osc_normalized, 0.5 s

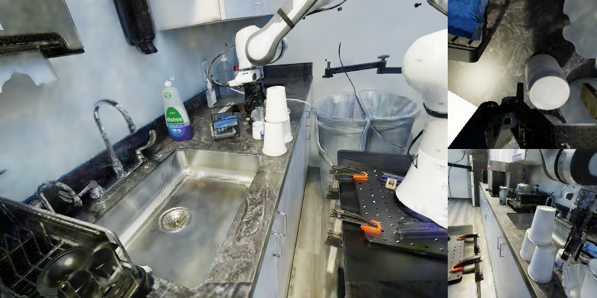R 495 -268 69, -8 9 -99, -78 -62 1, 64. Camera 277 564 431, 37 -80 -48, -93 -35 -14

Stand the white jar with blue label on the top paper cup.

[-0.002, 0.000, -0.083, 0.000, 0.000, 0.000, -0.47]
